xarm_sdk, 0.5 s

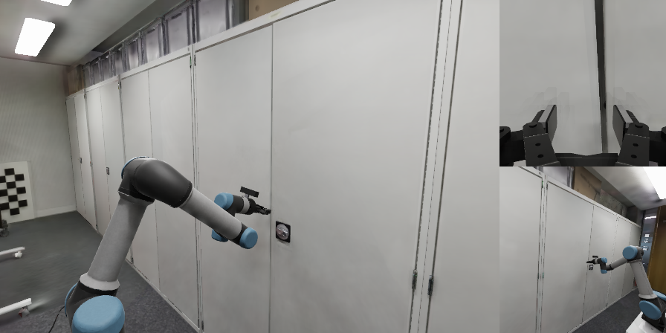R 761 126 336, 94 7 -34, 4 -99 -10, 48. Camera -153 -727 728, 69 71 -14, 72 -69 0
arm.set_servo_cartesian([761.2, 125.7, 336.0, -164.1, -69.3, -12.6])
arm.set_gripper_position(480)

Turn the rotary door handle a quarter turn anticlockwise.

arm.set_servo_cartesian([723.7, 79.1, 292.2, -103.7, -44.3, -74.8])
